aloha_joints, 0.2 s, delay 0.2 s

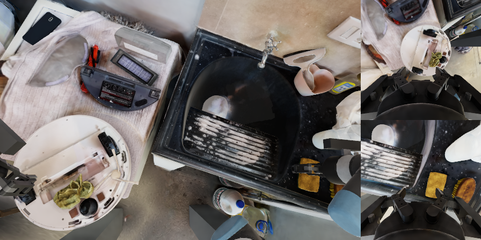R joints -231 -107 135 -118 -90 -46, 305 -473 273, 0 0 -100, -10 -99 0, 85. L joints -204 -116 115 -89 -90 18, 333 305 435, -1 1 -100, -67 -74 0, 85. Camera 311 17 935, 23 -12 -97, -3 -99 12
[-3.564, -2.021, 2.012, -1.551, -1.566, 0.319, 1.00, -4.037, -1.871, 2.360, -2.064, -1.574, -0.796, 1.00]

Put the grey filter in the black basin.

[-3.564, -2.021, 2.012, -1.551, -1.566, 0.319, 1.00, -3.771, -1.992, 2.257, -1.848, -1.575, -0.776, 1.00]
